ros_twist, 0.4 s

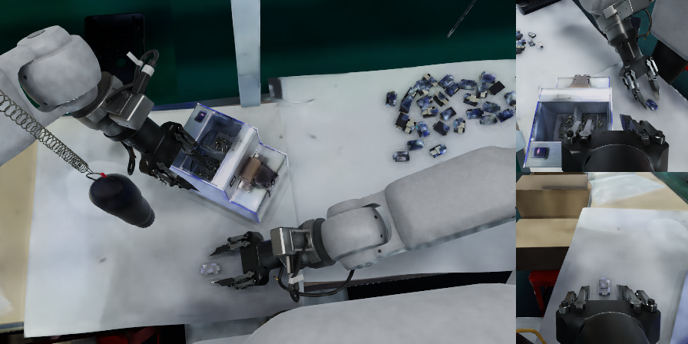R 200 94 19, -3 77 -64, 100 3 -1, 45. L 341 93 131, -31 -48 -82, -83 55 0, 37. Camera 121 23 879, 28 -3 -96, -12 -99 0

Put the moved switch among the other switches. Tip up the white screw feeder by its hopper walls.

right_twist: {linear: {x: 0.000, y: 0.007, z: -0.009}, angular: {x: 0.00, y: 0.00, z: 0.00}}
right_gripper: {position: 0.046}
left_twist: {linear: {x: -0.004, y: -0.006, z: -0.018}, angular: {x: 0.00, y: 0.00, z: 0.00}}
left_gripper: {position: 0.038}
